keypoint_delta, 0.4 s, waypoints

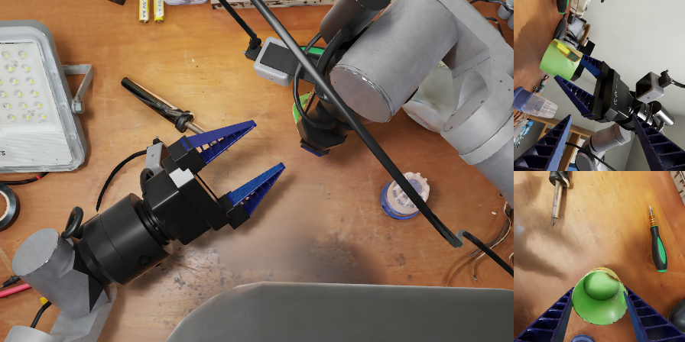R 37 804 264, -29 95 12, 42 2 91, 64. L -29 740 204, 81 -10 57, -39 -83 40, 80. Camera 880, -5 97 23, 100 5 0

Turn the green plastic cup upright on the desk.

R496537500526504536491501463 L500500500499496502502504498
